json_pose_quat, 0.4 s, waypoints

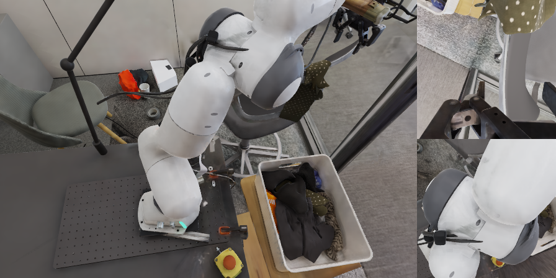R 580 349 552, 0 0 -100, -49 87 0, 70. Camera 76 -287 1028, 5 56 -83, 100 -9 0
{"arm": {"position": [0.580, 0.349, 0.552], "rotation": [0.001, -0.253, 0.968, 0.001], "gripper": 0.070}}

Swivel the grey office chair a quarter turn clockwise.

{"arm": {"position": [0.587, 0.353, 0.513], "rotation": [0.001, -0.245, 0.969, 0.001], "gripper": 0.053}}
